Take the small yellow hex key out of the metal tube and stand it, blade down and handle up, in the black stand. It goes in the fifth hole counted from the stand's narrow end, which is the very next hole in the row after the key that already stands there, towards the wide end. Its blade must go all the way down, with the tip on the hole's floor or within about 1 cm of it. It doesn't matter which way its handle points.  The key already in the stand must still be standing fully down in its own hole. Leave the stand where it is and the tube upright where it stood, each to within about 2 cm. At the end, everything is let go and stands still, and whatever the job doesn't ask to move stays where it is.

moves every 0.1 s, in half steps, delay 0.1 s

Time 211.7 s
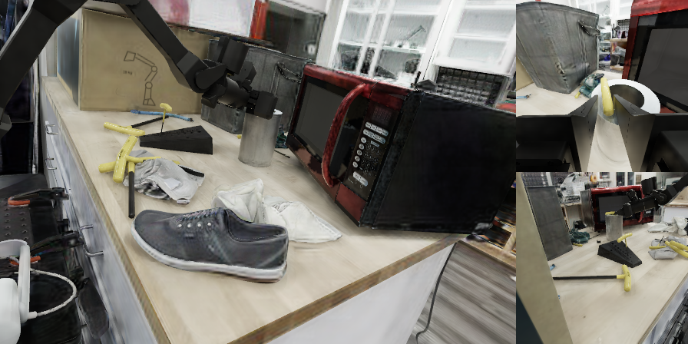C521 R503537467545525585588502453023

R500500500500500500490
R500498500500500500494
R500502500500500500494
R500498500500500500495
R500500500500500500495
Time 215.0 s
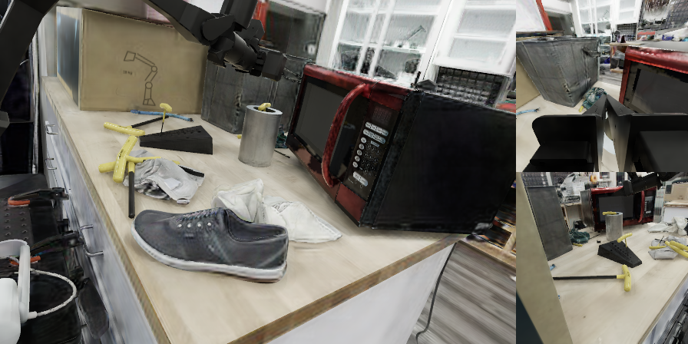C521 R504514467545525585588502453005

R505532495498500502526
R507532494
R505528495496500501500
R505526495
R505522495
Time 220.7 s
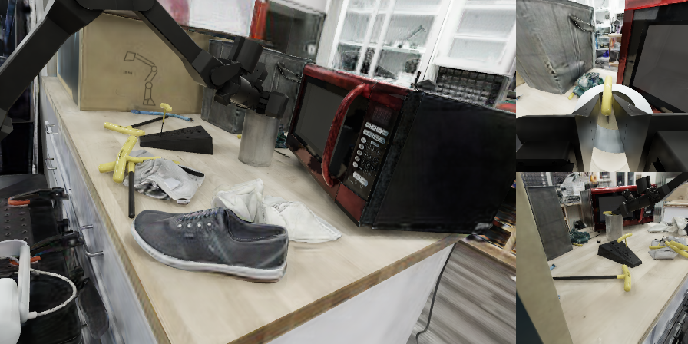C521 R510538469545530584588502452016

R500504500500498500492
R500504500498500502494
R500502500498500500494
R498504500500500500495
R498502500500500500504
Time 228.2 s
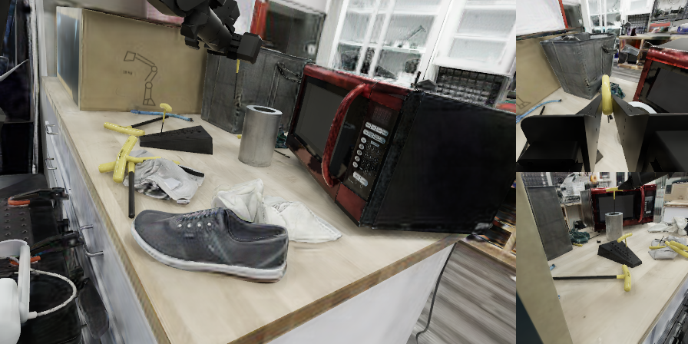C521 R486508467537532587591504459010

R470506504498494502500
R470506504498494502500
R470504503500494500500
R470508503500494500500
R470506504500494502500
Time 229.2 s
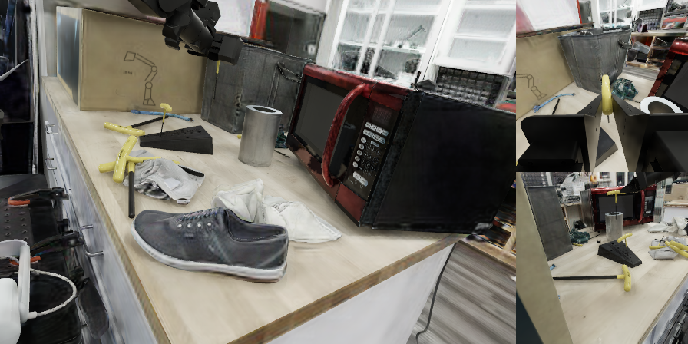C521 R472511468529533590594506468010

R470506504498494500500
R470506504498494500500
R470506503500494502500
R480506502
R480508502500496500500
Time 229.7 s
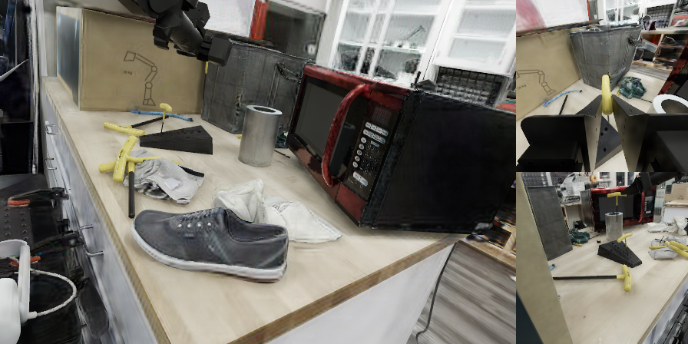C521 R465513469524534591596507472010

R478512503500494500500
R474514502
R474514504500494500500
R474514502
R474514502498496502500
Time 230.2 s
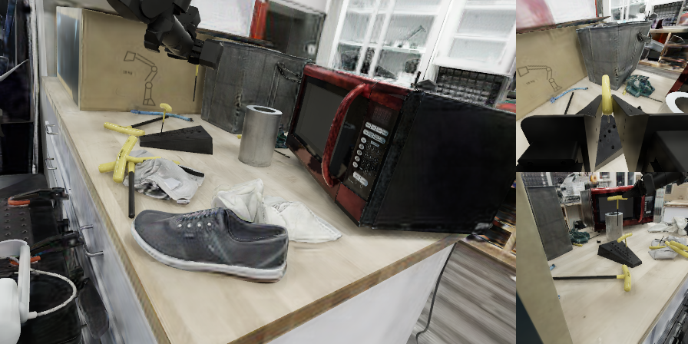C521 R460515470520534592597508476010

R472514504500494502500
R484508501
R489514498
R489520498
R487528499
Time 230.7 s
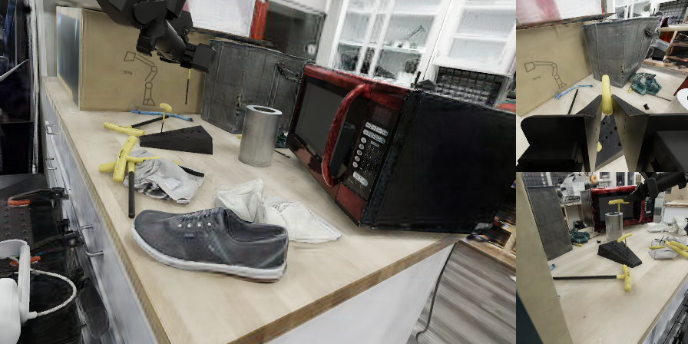C521 R455519470517534592597508479010

R489528498
R489526498500498500500
R489524498
R489522498
R490518500
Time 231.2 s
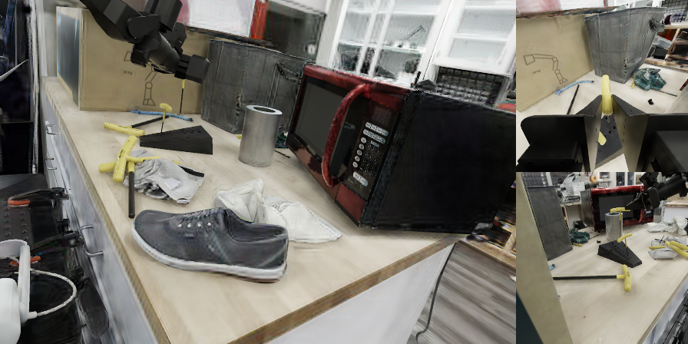C521 R451526469516534593598508480010

R496516499
R496516499
R496520499
R498518498
R496516499
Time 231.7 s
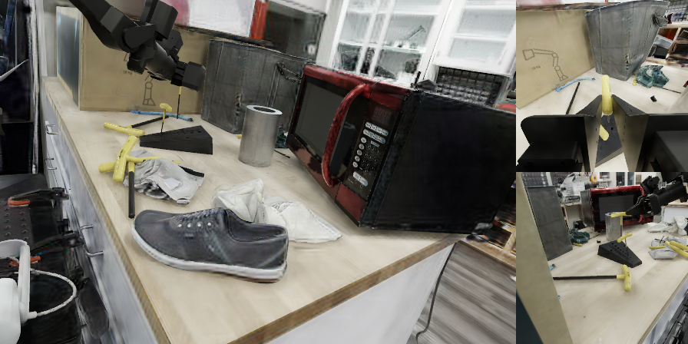C521 R450530469516534593598508480010

R498514498
R498512498
R498512498
R498510500
R500508500
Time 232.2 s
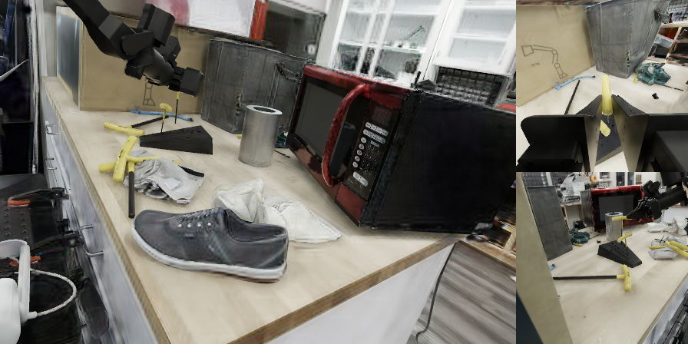C521 R449533468516534593598508480010

R500508498
R498510498
R498510500
R498510500
R498508500
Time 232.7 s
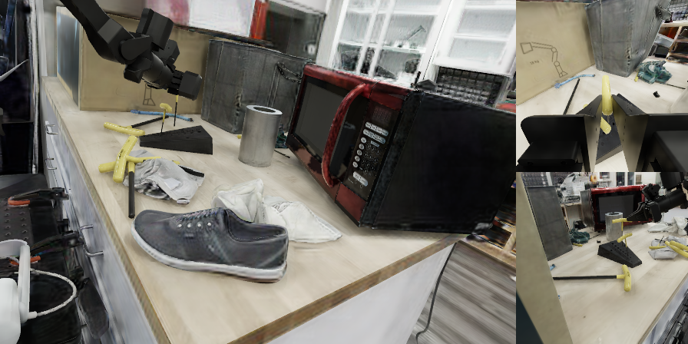C521 R448536468516534593598508480010

R498510498
R498510498
R500510498
R500506500
hold
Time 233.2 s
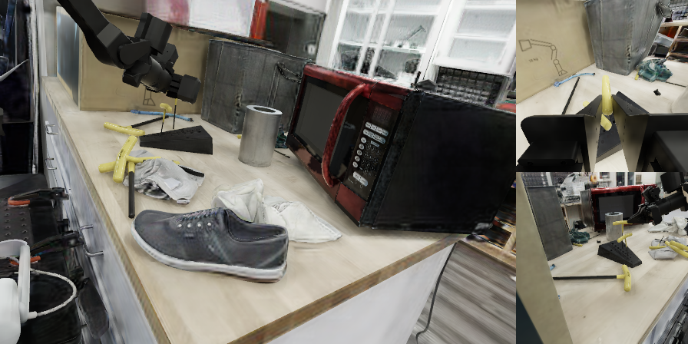C521 R448538468516534593598508480010

hold
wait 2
R498504498
R493504497
R491508496
R493506495
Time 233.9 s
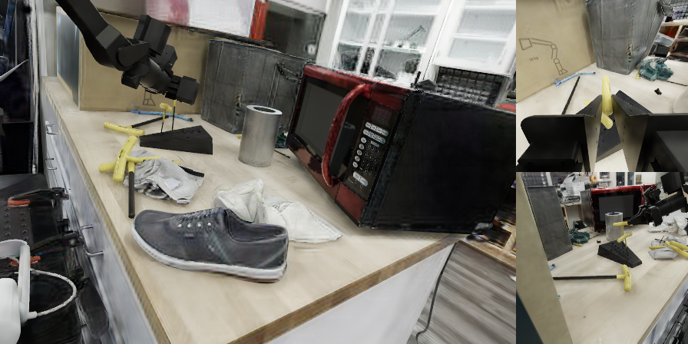C521 R447539467516534593598508480010

R493506495
R495504495
R493506495
R495508495
R495506495
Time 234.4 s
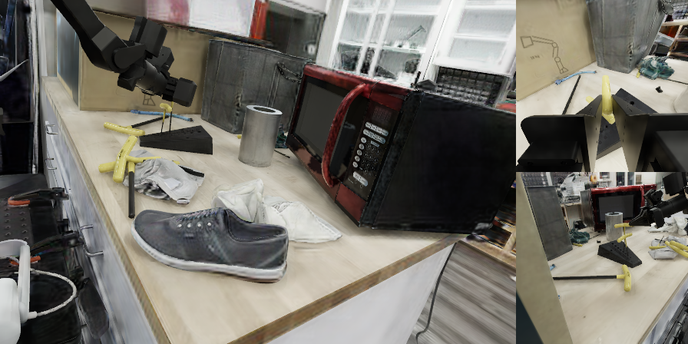C521 R446540467516534593598508480010

R493506495
R493506495
R493508495
R495504497
hold
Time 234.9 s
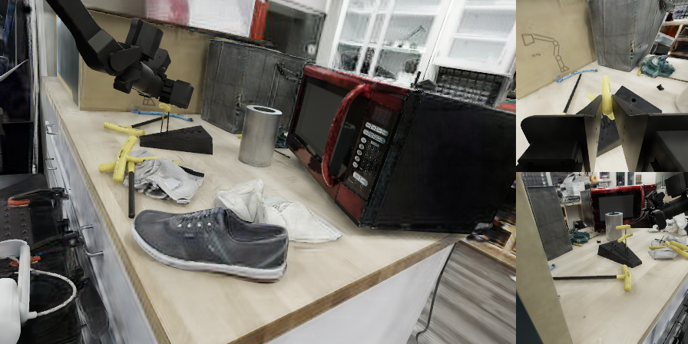C521 R444541465516534593598508480010

hold
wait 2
R500506500
R500510500
R500514500
R500514500
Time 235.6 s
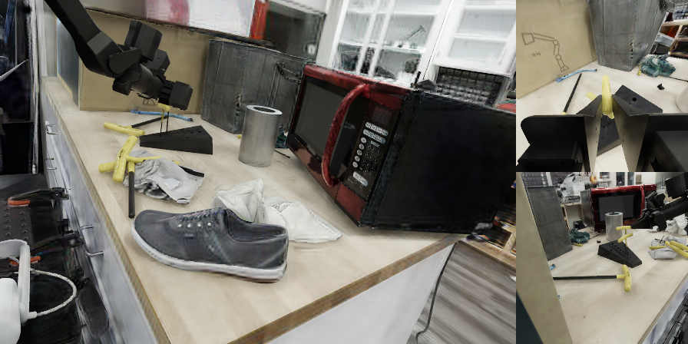C521 R444542465516534593598508480010

R498510500
R500510500
R500508500
R502508502497498505500
R507506503495500507500
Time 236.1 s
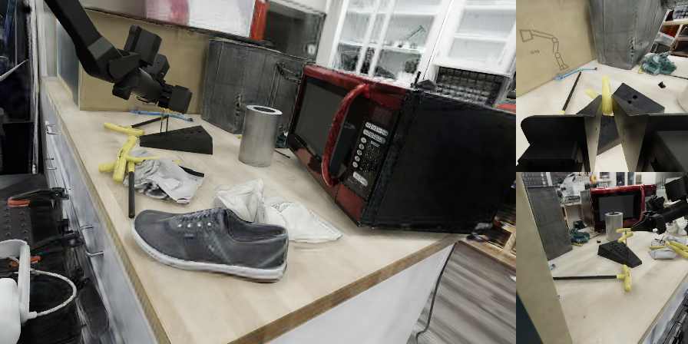C521 R444544465516534593598508480010

R507504505496500509500
R505504503497500507500
R507504503497500507500
R505504503497498507500
R507504503496500509500
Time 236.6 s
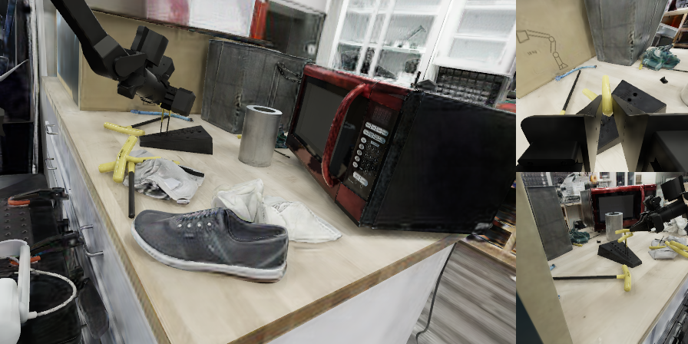C521 R446546466514538592597514480010

R505504503497500505500
R502506502
R498506500
R498504500
hold
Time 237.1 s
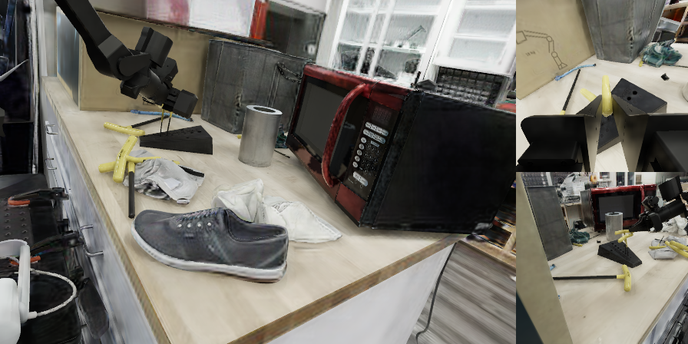C521 R446546466513539591596517479010

hold
hold
R502502498501500504500
R505502497504500507500
R507504494504500509500
R503506497
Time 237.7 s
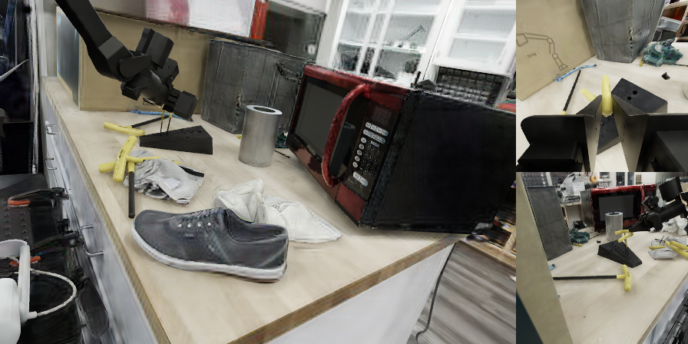C521 R447546466512538592596520479010

R500506498
R498508500500500498500
R496508501
R498508498
R498508498
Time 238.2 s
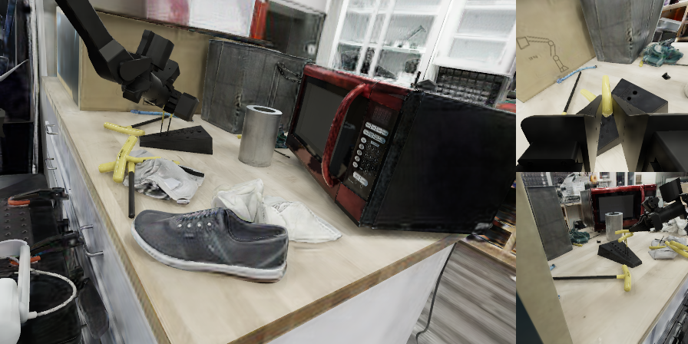C521 R447547466512536592596520480010

R498508498
R498508498
R498508498
R498506500
R500504498
R500504498
R498506500
R498506500
R500504498
R500504498
R498506500
R498506500
R500504498
R500506498500500500514
R500510498
R498510500498500500516
hold
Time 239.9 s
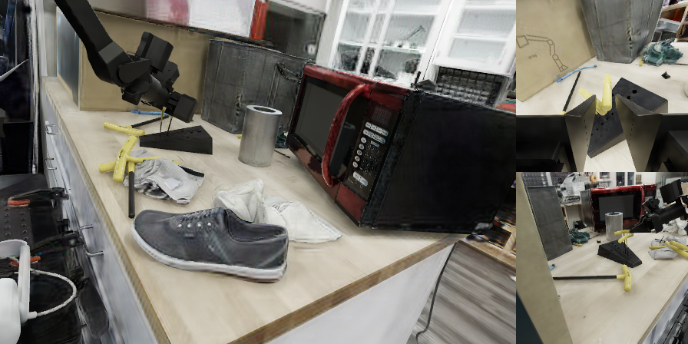C521 R447547466512536592596520480026

hold
hold
hold
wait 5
R499490496
R499478496500502500500
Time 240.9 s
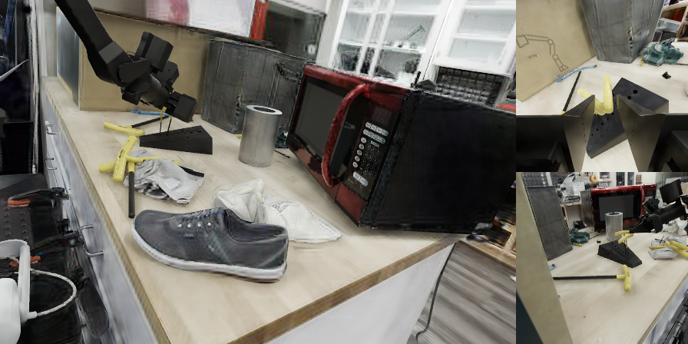C521 R447547466512537592596520480029

R501468496
R500462498502504500500
R503464497504504499500
R498468492504504499506
R495468485502506498506
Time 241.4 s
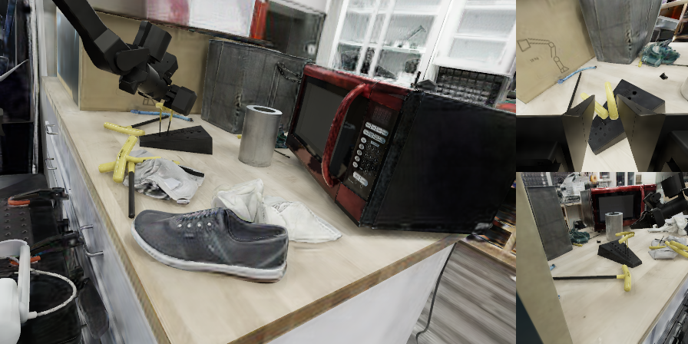C521 R446543465513539591595521478029

R494470481502508498500
R494472481502508500500
R494472483502508500500
R494472483502508500505
R494472481502508500505
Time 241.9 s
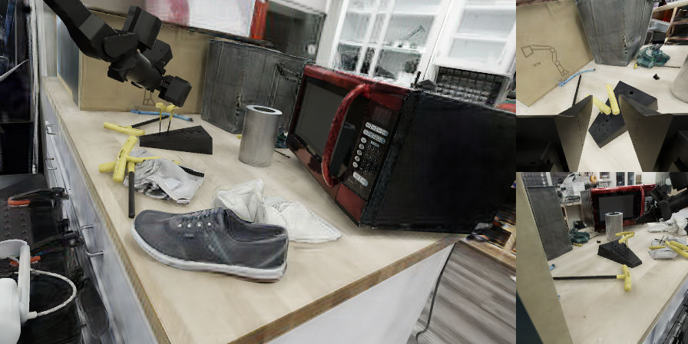C521 R444537460519539590594520472036

R494472481503506497500
R494470481503506497500
R494474481502506500500
R495482489
R500490498
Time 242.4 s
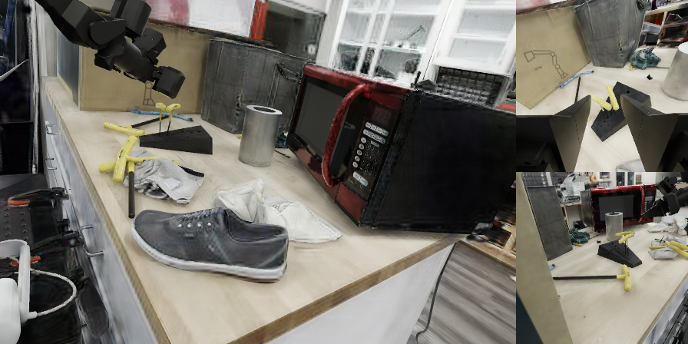C521 R442532456523539589592520467040

R502492502
R502492500
R502492500
R502492502
R502494500
R500494500
hold
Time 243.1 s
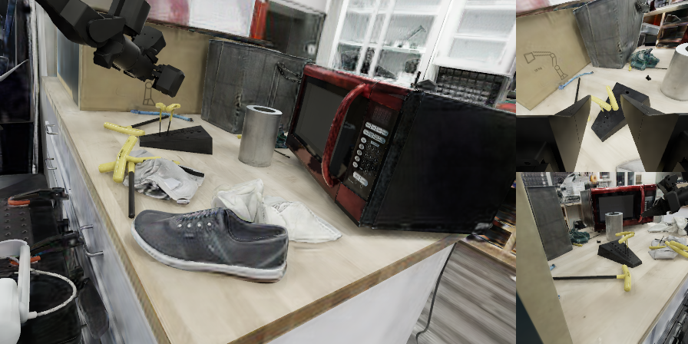C521 R443532456524538589592520467040

hold
hold
hold
hold
hold
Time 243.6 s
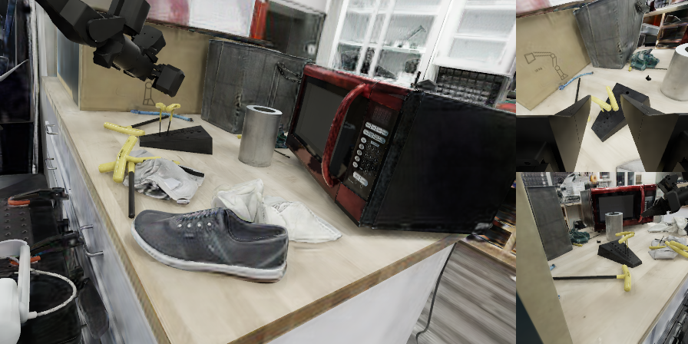C521 R442531456524538589592520467040

hold
hold
hold
hold
hold
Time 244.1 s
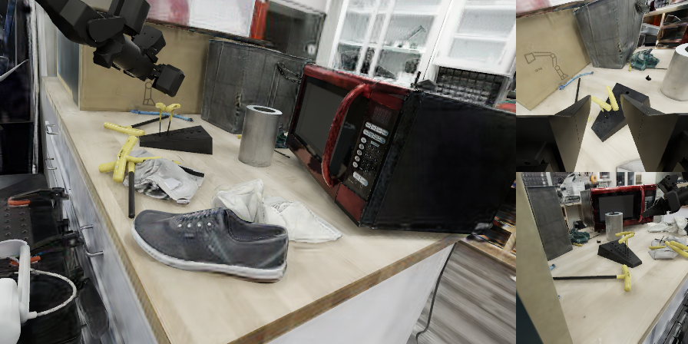C521 R442531456524538589592520467040

hold
hold
hold
hold
hold
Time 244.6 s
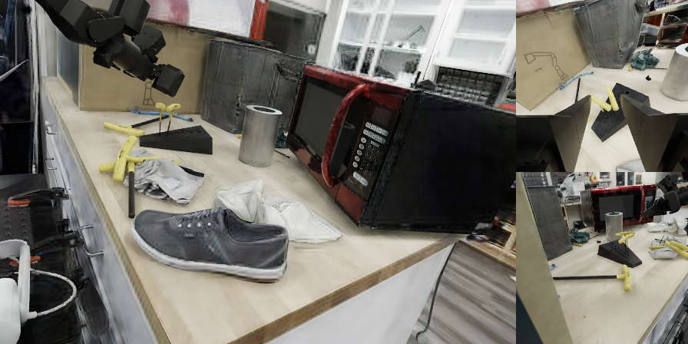C521 R442531456524538589592520467040

done
